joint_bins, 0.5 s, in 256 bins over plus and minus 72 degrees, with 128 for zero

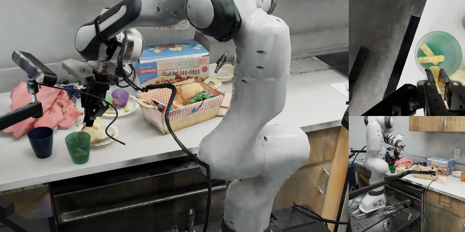R joints -1 2 31 -128 22 132 84, 447 330 336, -9 32 -94, 92 39 4, 12. Camera -766 389 1016, 84 -23 -49, -26 -97 0

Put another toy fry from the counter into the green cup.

129 131 129 131 129 129 133 0
